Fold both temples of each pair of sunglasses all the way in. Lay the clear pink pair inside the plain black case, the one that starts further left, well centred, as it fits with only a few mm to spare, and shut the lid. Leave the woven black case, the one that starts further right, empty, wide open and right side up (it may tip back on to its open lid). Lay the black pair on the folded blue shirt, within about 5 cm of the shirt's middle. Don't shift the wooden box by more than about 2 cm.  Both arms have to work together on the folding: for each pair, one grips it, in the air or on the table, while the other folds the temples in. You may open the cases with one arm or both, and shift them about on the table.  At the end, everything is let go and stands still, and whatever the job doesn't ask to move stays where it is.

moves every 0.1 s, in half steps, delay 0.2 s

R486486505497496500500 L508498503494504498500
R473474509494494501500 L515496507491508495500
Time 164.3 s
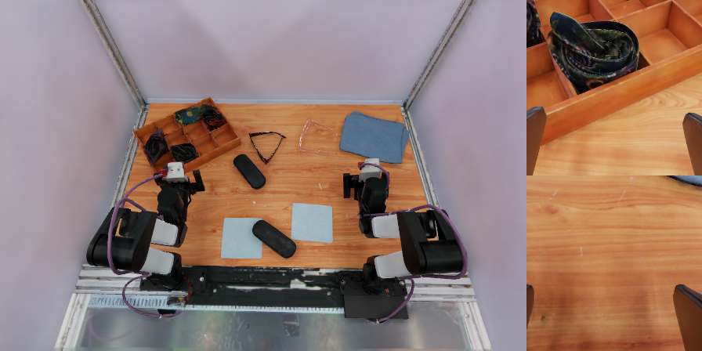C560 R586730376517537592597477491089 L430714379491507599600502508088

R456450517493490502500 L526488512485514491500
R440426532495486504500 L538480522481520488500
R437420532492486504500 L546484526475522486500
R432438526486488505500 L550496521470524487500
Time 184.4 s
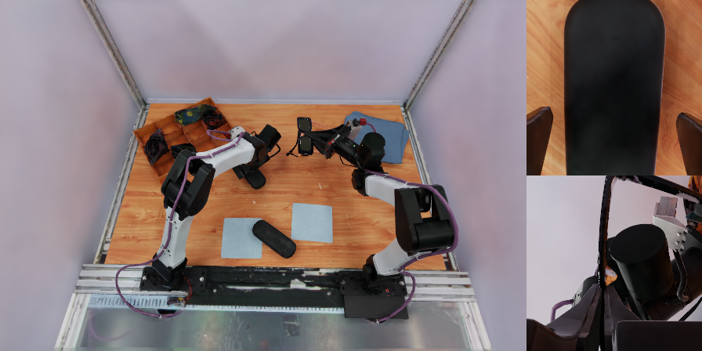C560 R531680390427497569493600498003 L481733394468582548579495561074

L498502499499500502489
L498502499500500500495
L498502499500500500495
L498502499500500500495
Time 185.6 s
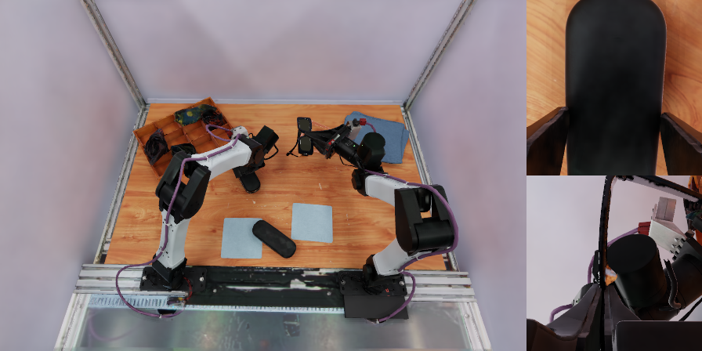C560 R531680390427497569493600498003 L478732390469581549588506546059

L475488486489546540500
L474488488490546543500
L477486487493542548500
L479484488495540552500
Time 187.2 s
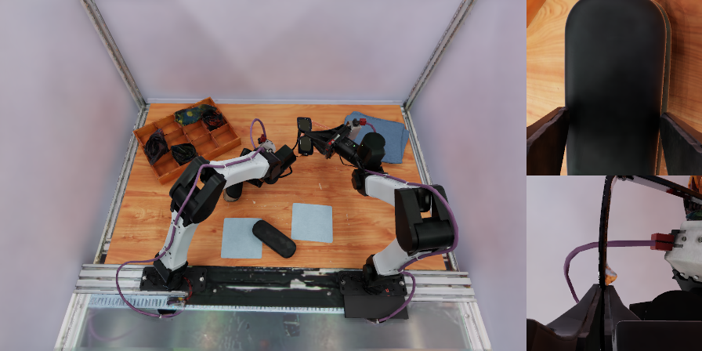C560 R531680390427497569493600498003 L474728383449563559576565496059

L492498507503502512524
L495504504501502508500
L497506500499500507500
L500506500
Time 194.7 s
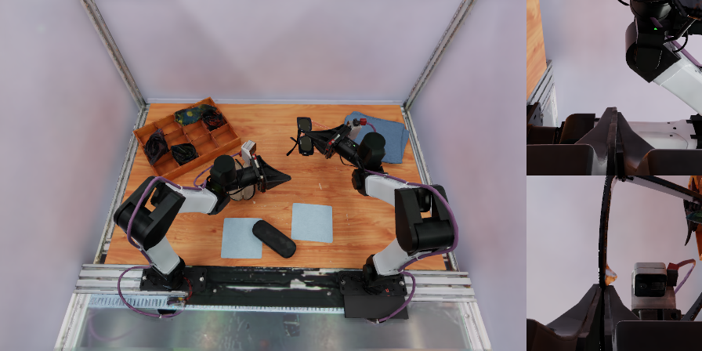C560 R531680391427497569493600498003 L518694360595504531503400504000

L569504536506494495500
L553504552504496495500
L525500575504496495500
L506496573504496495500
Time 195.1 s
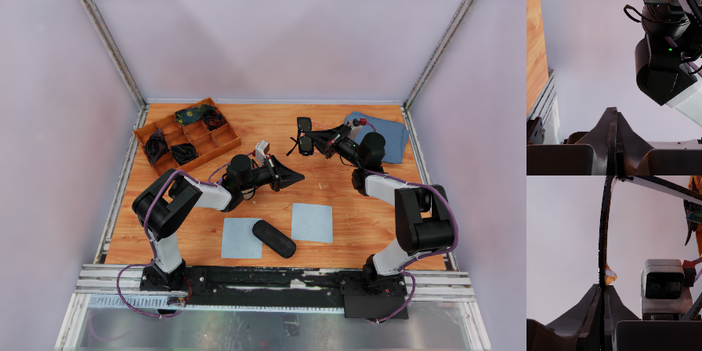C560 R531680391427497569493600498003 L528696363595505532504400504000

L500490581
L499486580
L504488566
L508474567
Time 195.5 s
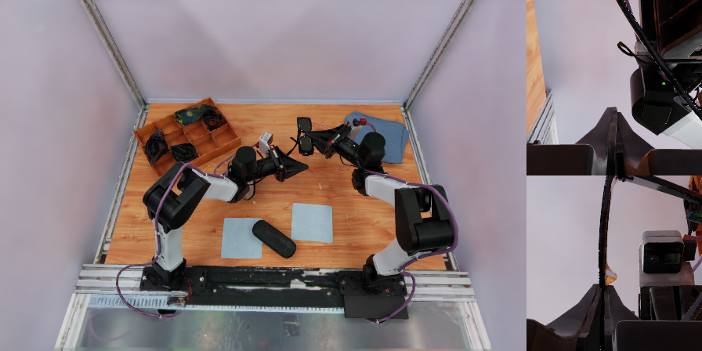C560 R531680391427497569493600498003 L531695373594502535502400501000

L511466564495504504500
L512458553495504504500
L509454540496502502500
L504480521493502502500
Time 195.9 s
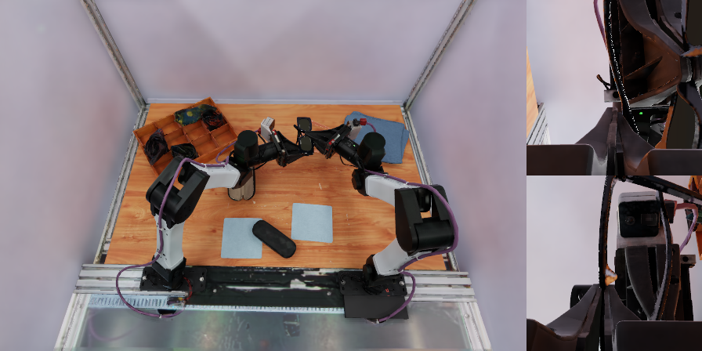C560 R531680391428497569493600498003 L533688383594500534501400500000

R498504499 L501480516
R498504499 L481498528
R497504498 L461516541
R497504498 L449530549
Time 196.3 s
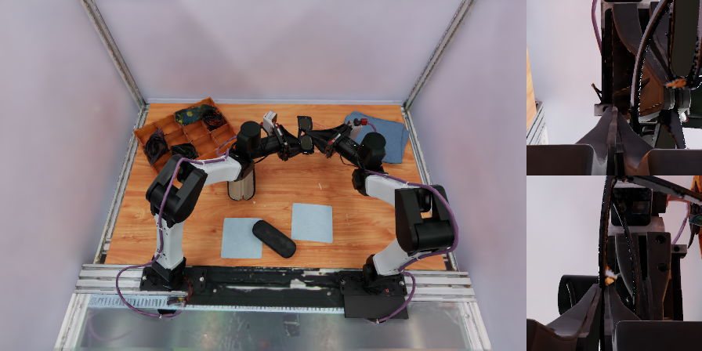C560 R532679391428496570493600498003 L534687385594505533504400503000

L444534565
L446534569
L449526572500506497500
L464506556504506495500
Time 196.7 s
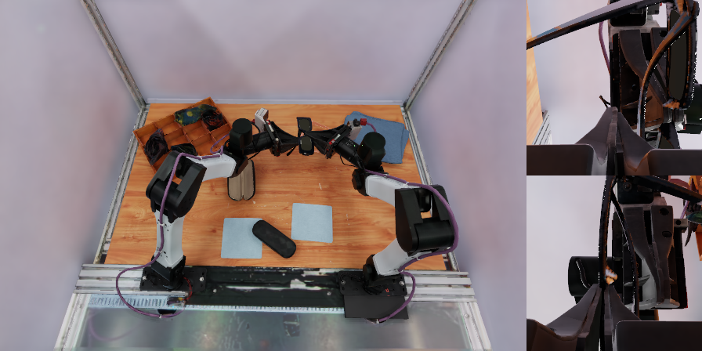C560 R531680391428497569493600497003 L526690393593504536503400503000

L476498563504506495500
L490502568502508497500
L496506586500508497500
L496516563496506499500
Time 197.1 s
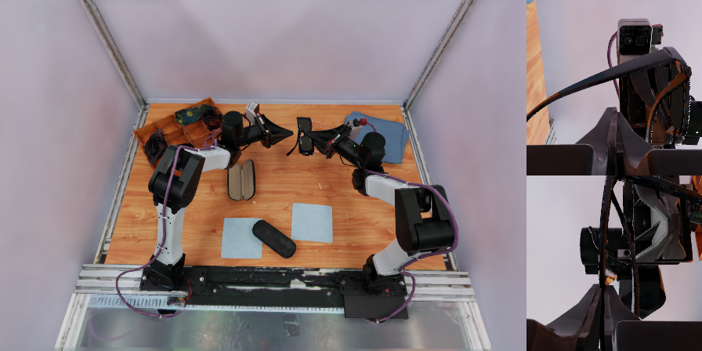C560 R531680391428497569494600497003 L520692403593502537502400502000

L498526564492504501500
L506528571492504501500
L513522568493504499500
L532528550492504501500
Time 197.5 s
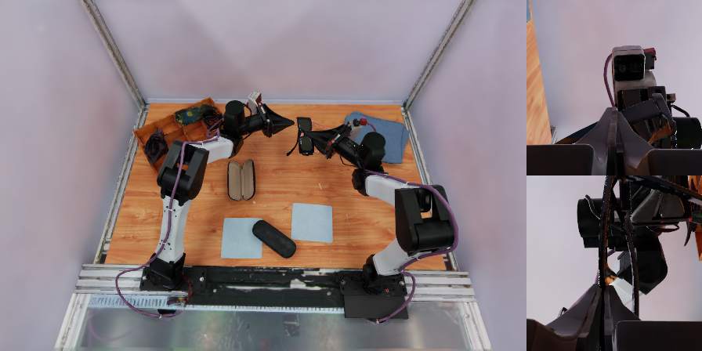C560 R531680391428497569494600497003 L522691413594500535501400499000

L546538528489502501500
L551534494490502503500
L547532463492502501500
L534530427492502501500
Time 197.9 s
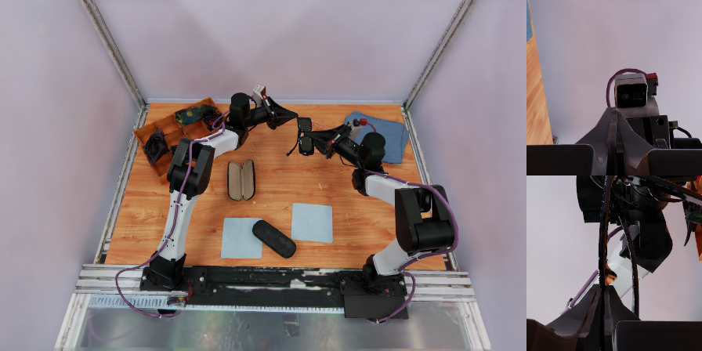C560 R531680391428497569494600497003 L526692421594500534501400499000

L516522411494500501500
L501486437
L496438444512496491500
L497416445517496488500
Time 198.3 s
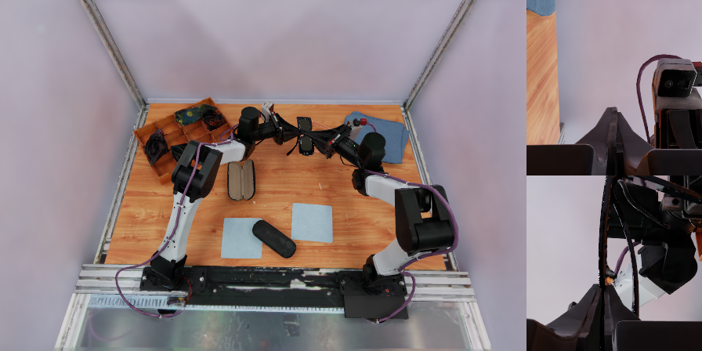C560 R531680391428497569494600498003 L531705410595509532506401509000

L497432442513496490500
L508428435509500492500
L512424433508500493500
L509422449505498494500
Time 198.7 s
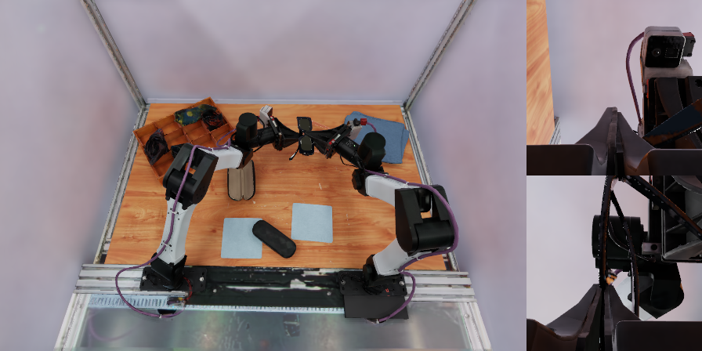C560 R531680391428497569493600498003 L531698402594506533504400505000

L509418466504498495500
L504440488
L500472500
R500506500 L500480500
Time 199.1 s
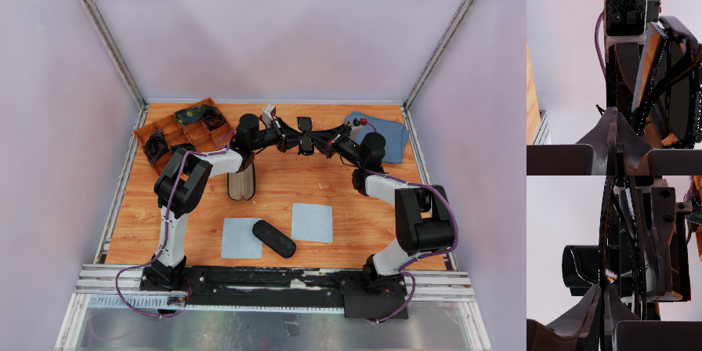C560 R531679391428496569493600499003 L533688394595503532502400501000

R500506500 L500478500
R502506501 L500476500
R499504502 L500476500
R500504503 L500476500
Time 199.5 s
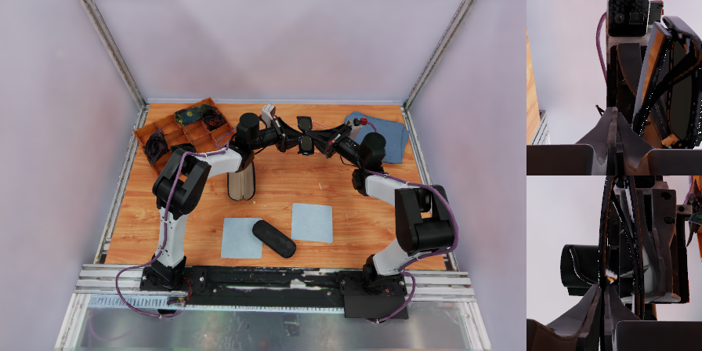C560 R531679391428496569493600499003 L533688394594504533504400503000

R500504503 L501478498
R500504503 L501478498
R500504503 L503478500504500495500
R500504503 L503478500505500494500
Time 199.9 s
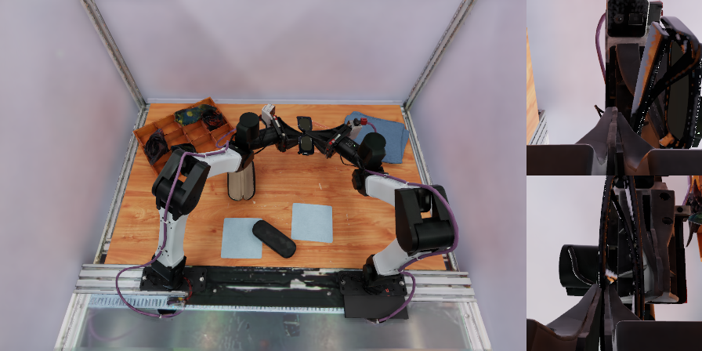C560 R531679391428496569493600499003 L532688394594505533504400504000

L503480500506500495500
R502504501 L502480501506500495500
R500504503 L496490499506500495500
L490500500506500495500
R512500501 L465516496506500495500
R524498501 L439530493505500496500
R542498502497500498497 L413530491
R559490503501500496497 L396526487
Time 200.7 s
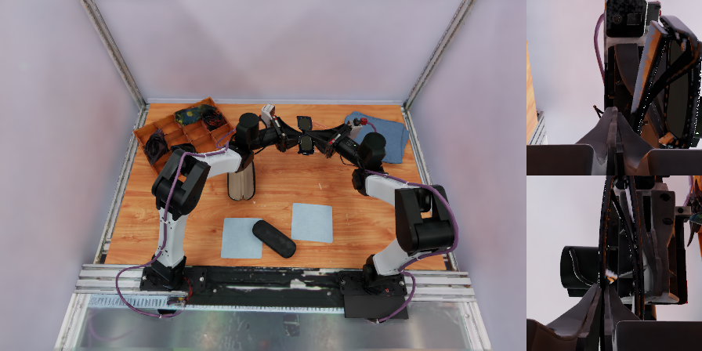C560 R531679391427496569493600498003 L532687393594503534502400503000

R563482504504500495497 L393526490
R564484512508500486497 L418538492500502513514
R565488520511498476497 L445554495500502523507
R559486525514498473497 L467568497499502527507
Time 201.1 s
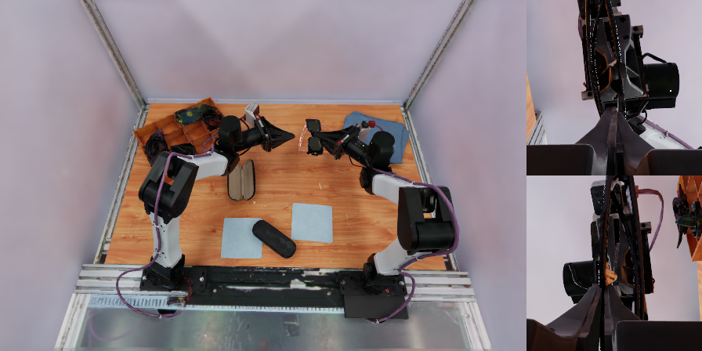C560 R540683392429503571494599491003 L519683393593497536498400498000

R561500532510498467497 L481582505500500536500
R561518535505500464497 L493588512501496541505
R560530537504500462497 L501588518501496544505
R566534539502500461497 L502580527506492545511
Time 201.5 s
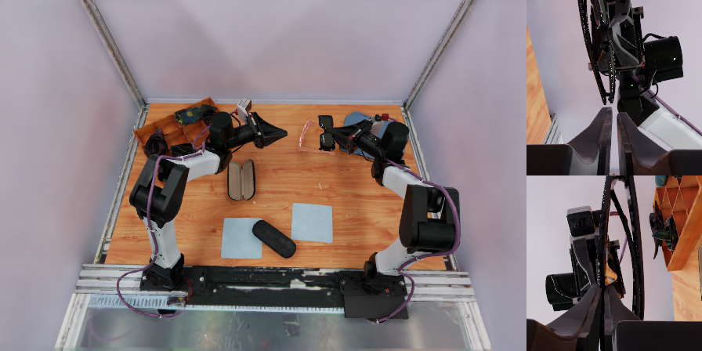C560 R550684397431510572506599492003 L514682393593500537504401490006

R568536540502500458497 L505576526507490546508
R565532540504500460497 L507578523507490546505
R569532541504500460497 L508582522506492548507
R572534541502502458497 L506582522506490548507
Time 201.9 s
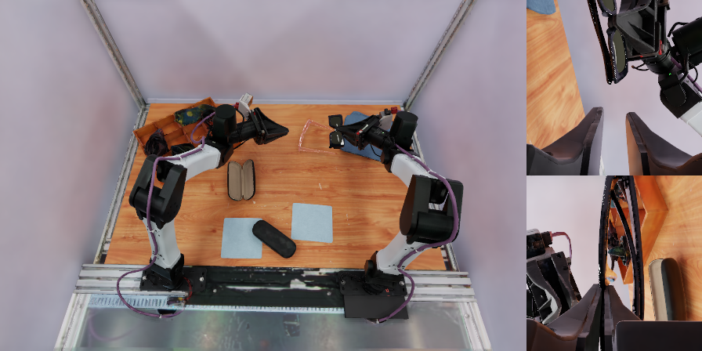C560 R560691404436524573523597488003 L516683397590510542519403483017

R574532545502504458497 L502584524506490548505
R578532546503506457497 L502590524506490548507
R580532547503506457497 L503594525505490549507
R577530547503506457497 L503596525505490549505
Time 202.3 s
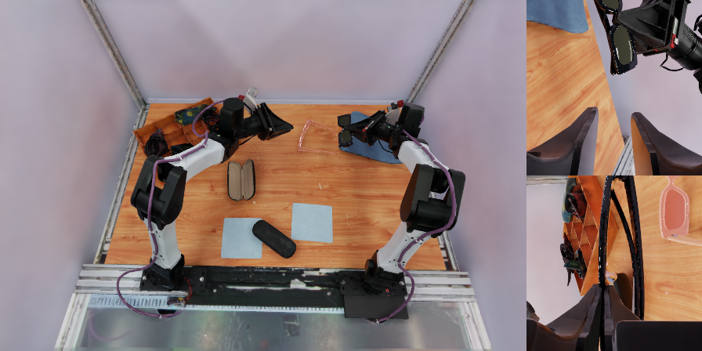C560 R569697410441537572539591485003 L518683401586518548533409474024

R580530550503506457497 L502602527503490551507
R583530550503506454497 L502612527502490552507
R583526550503506457497 L501622528499490553505
R588528550504506455497 L499626530498490554507
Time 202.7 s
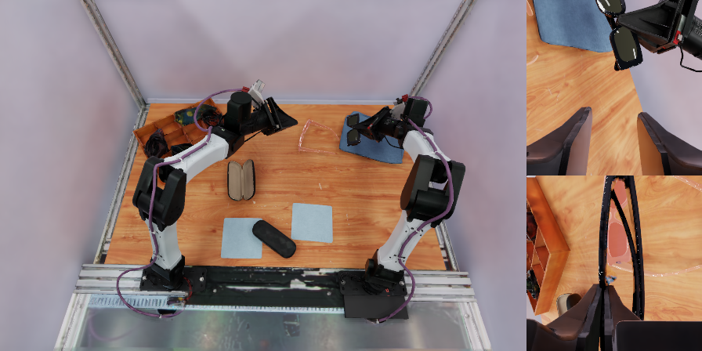C560 R579704417451549572555582482003 L521681404580523555546418466033

R589528552503508457497 L499628530500490556507
R586526552503508457497 L498624529499490553505
R588524553503508457497 L499620527501490554507
R588524553503508454497 L498620529503490555507
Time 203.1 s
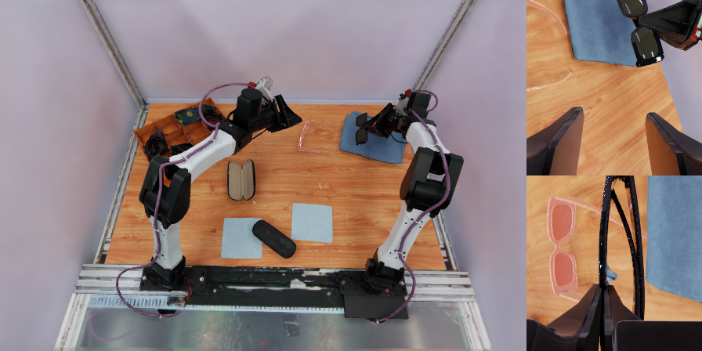C560 R589712424462559571569570479003 L523683408573530561560429463042

R585520551503506457497 L496618528501490554506
R575528541504506462497 L497620530505488559508
R565534533505506471497 L497624533505486562507
R550524524506506479497 L495622526500490556505
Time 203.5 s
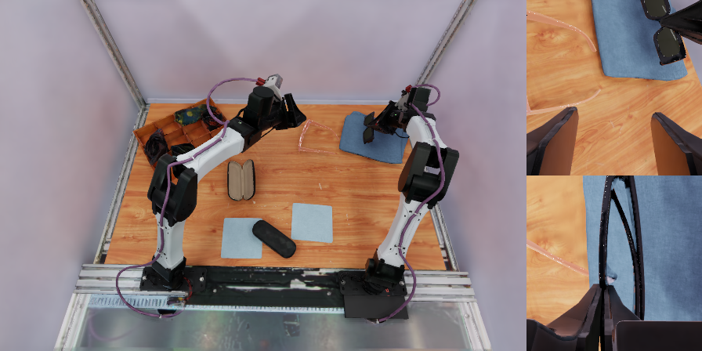C560 R600720431476567570581554476003 L526684412564534569573444460050

R538520522509504485497 L492622524500490556507
R530510523514504488497 L486622525498490554507
R526504525517502491497 L486616525499490553505
R523508523516502492497 L488614519496492548500
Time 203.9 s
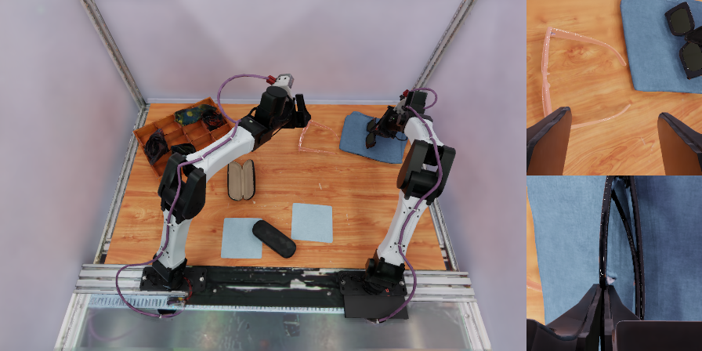C560 R603727431481571567583548473003 L529686415555537575581458460059

R521510519512502494497 L488616516496494548507
R521510516512502494497 L489616517494494546507
R519514512509502495497 L490614520497492546505
R517516511508502496497 L491614518496492548500
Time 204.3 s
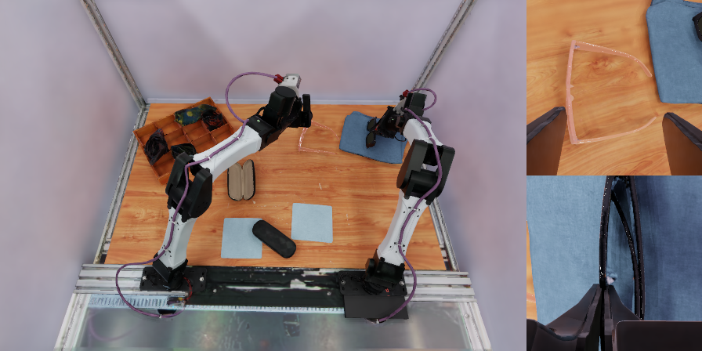C560 R604728432482569570584548475003 L530687418548537580587470462065

R517514508505502496497 L487614513492494542500
R518514506505504496497 L489612511492496542500
R516514505 L486612515492494542500
R516512505 L486610512491496538500
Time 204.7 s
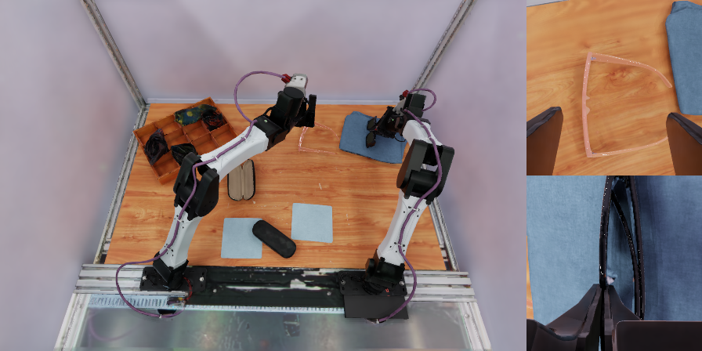C560 R604729433482568571585547476003 L531688420541536583591480464067

R515512504 L487610507489498534500
R515512504 L484612501484500531500
R514512501 L484608501483500528500
R513510500 L486608499483500528500
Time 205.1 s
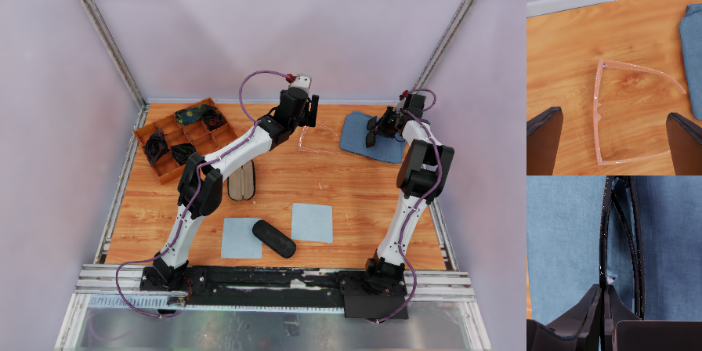C560 R604729434482567572585547476003 L532688422537536586593487465067

R511510499 L486608499482500526500
R510510497 L488602499484500523500
R508508499 L490576497486500517500
R507508498 L491538498493500509500
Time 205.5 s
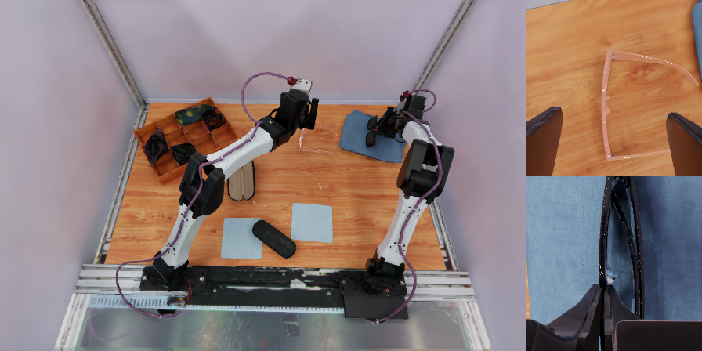C560 R604729434483566573585548477003 L531694422535540585593491465067

R507508498 L493506499
R507508498 L496492502
R505508496 L498490503
R505508496 L498490503
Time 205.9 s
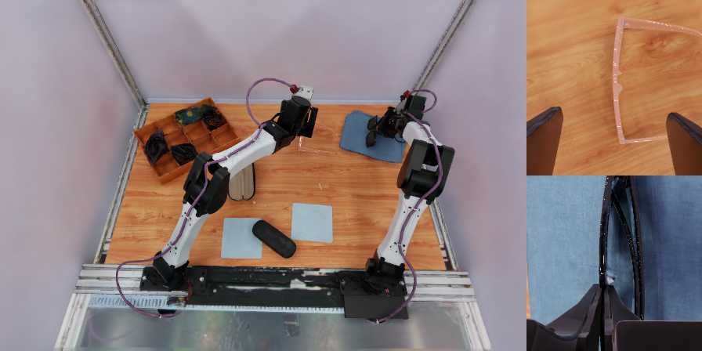C560 R605729434483566573585548477003 L530703421532547582594496465067

R504508498 L498490503
R504508498 L498492503
R502508497 L499490502
R502508497 L499492502
R502508497 L502492501
R502506497 L502492501
R502506497 L502492501
R502506497 L502492501
R502506497 L500492500
R502506497 L500494500
R502506497 L500494500
R502506497 L498496499
R502506497 L498496499
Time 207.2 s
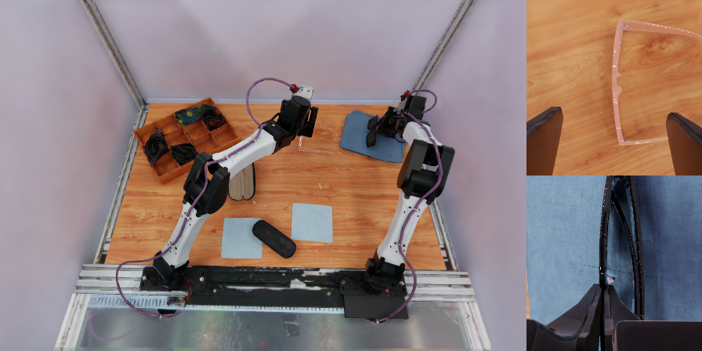C560 R605729434483566573585548477003 L530703422533547582594496465067

R502506497
R502506497 L498496499
R502506497 L501496498
R502506497 L501494498
R502506497 L500494500
R502506497 L500496500
R502506497
R502506497
R502506497
R502506497
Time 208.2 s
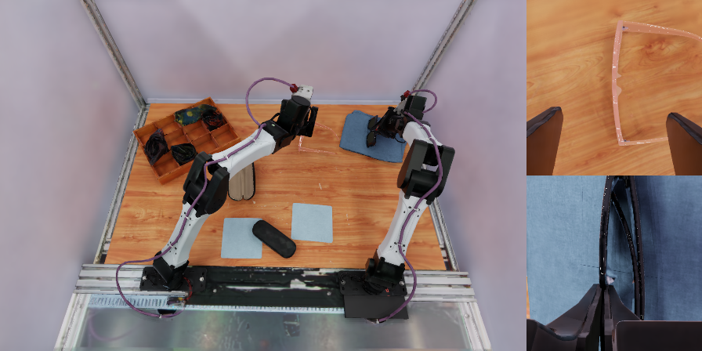C560 R605729434483566573585548477003 L530702422533546582594496465067

R502506497498500499514 L503516510498500499500
R502506497498500499514 L506530518495498496500
R502506497497500500513 L511556531491498493478
R487486500 L518580545485498491478
R484484501 L521604552482498491484
R486480499 L518634549476498494482
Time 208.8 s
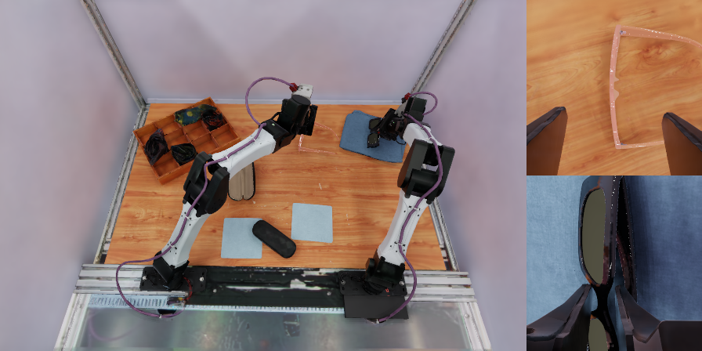C560 R608732434486567573585546474016 L531701423533545583594493466054

R488476499 L516646541472500496482
R490474500 L519630530475502496487
R494464498 L521622519480504497500
R501454496 L518620506483504499500
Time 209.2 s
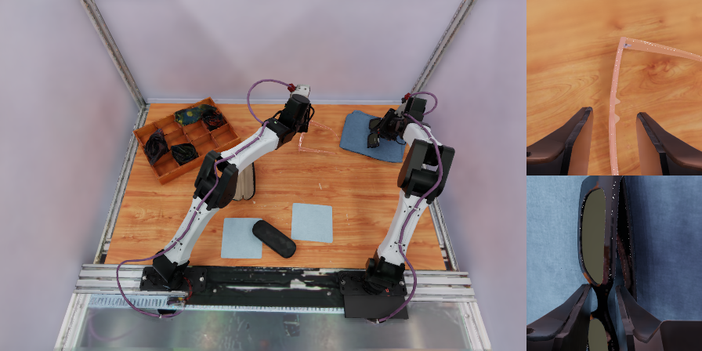C560 R608733434486567572585546474017 L533713432533548581594486470029

R509438495 L516610499487504500500
R516424495503496502500 L517602498490502500500
R519398489507494508500 L516580499493502499500
R517374485510490510500 L514566498
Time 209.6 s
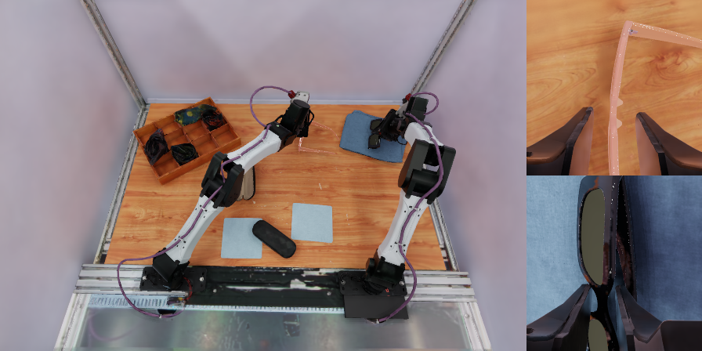C560 R609733432486570570585545472017 L534724433533552578594484471029

R505376496515490509500 L508560499494504501500
R488360496522486514500 L508554499
R474352495525484517500 L508552499494504501500
R468356503526484515500 L508556496494504501500
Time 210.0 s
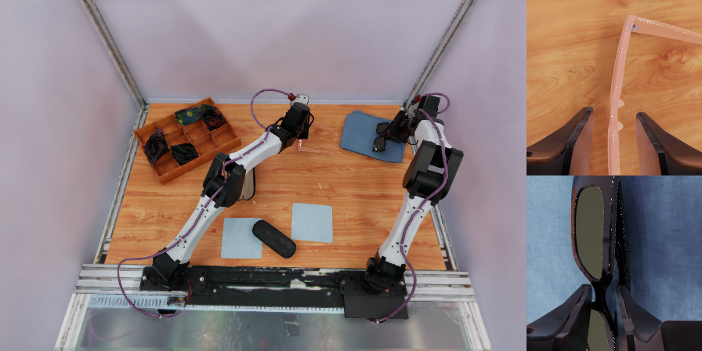C560 R615731427485575565583545467017 L535727434533552578594483471029

R473360512528486509500 L506558495493504502500
R476360514531486509500 L505554496493504502500
R476360512530486511500 L501542496495502504500
R477356507530486513500 L502518497
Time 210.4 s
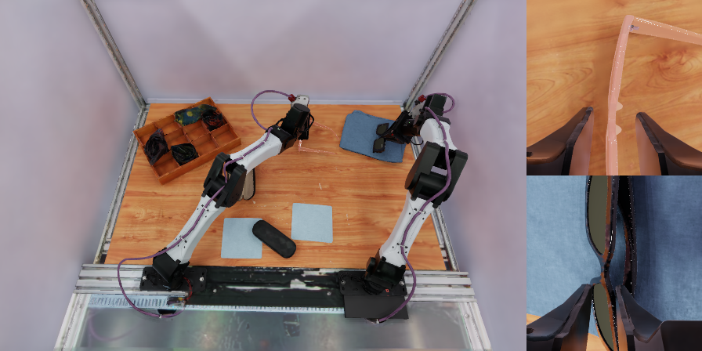C560 R614727423480575563581549468017 L535730434534553578594483471029

R480358512531488509500 L503492500
R479362517532488507500 L500482503
R478366518531488506500 L499482504
R476368517531488506500 L500482503
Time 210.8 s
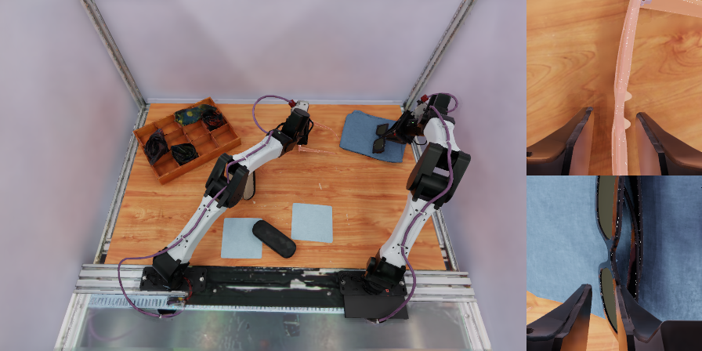C560 R613724421476574562580552469017 L535736433534555576594484470029

R479368514529488508500 L502482501
R479368511531490509500 L500484503
R481366511531490509500 L500484503
R480366512532490507500 L500484503
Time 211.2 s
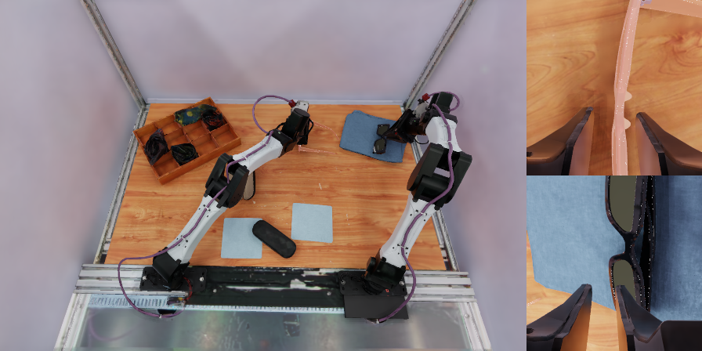C560 R613721420473574562579554470017 L535736433534555576594484470029

R479372514531490506500 L502484501
R478378518530490503500 L502484501
R480384520530490503500 L502484501
R480384522530490503500 L502486501
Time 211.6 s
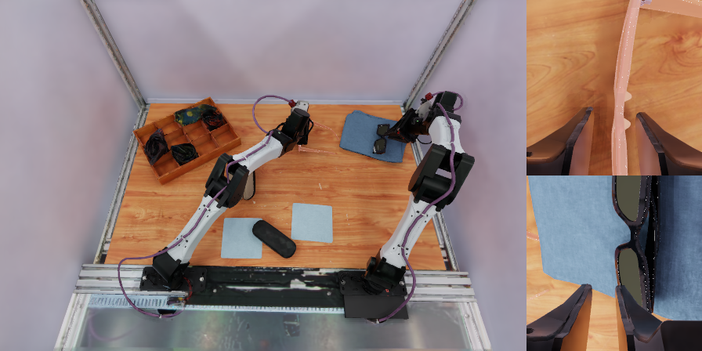C560 R613719419471573562578556470017 L535736433534555576594484470029

R480384522532490502500 L502486501
R480384522532490502500 L502486501
R482394519529492502500 L500488503
R483416515523492503500 L502490501
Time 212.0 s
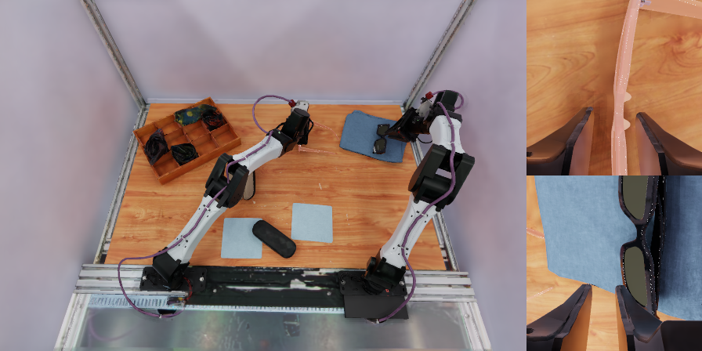C560 R612716419470572563577557472017 L535735433534555576594483470029

R487452510513496503500 L500496500
R492490507505498504500
R495518504
R499522502
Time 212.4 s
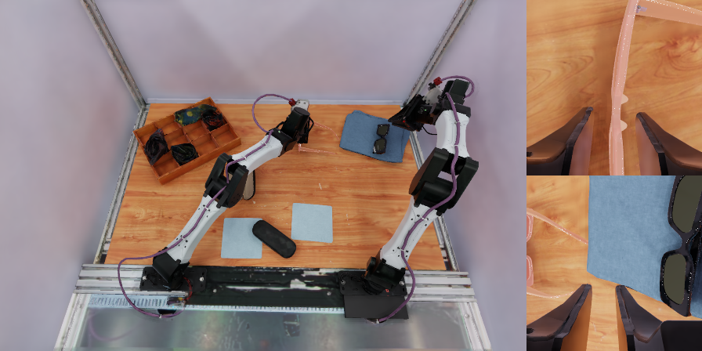C560 R611702421468563571579559482017 L535734433534554577594483470029

R499524502
R502524501
R501524498
R501526498
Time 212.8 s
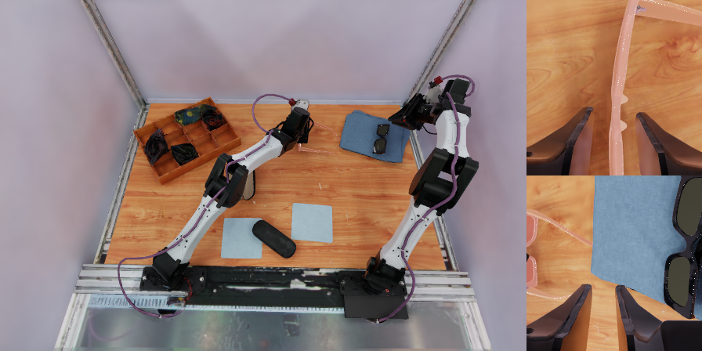C560 R611701422468562572578560483017 L535734433534554577594483470029

R501526498494500501500
R501524498
R501518498
R501510498
